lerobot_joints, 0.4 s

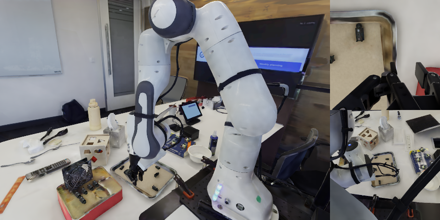R joints 21 33 0 -152 -2 185 15, 350 141 92, -2 0 -100, -12 99 0, 33. Camera -131 487 664, 65 -68 -35, -70 -71 6
{"j1.pos": 21.0, "j2.pos": 33.4, "j3.pos": 0.0, "j4.pos": -151.7, "j5.pos": -1.8, "j6.pos": 185.0, "j7.pos": 14.9, "grip.pos": 38}

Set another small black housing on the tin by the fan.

{"j1.pos": 15.0, "j2.pos": 37.6, "j3.pos": -1.6, "j4.pos": -154.6, "j5.pos": -5.2, "j6.pos": 193.2, "j7.pos": 9.9, "grip.pos": 38}
